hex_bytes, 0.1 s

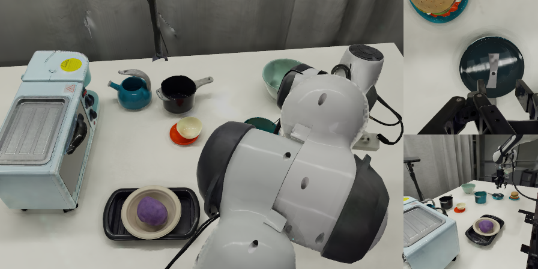R 322 824 607, -1 100 0, -99 -1 14, 41. Camera 938, -1 77 63, 100 1 0

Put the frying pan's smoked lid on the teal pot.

7F68038728147FC82F89E
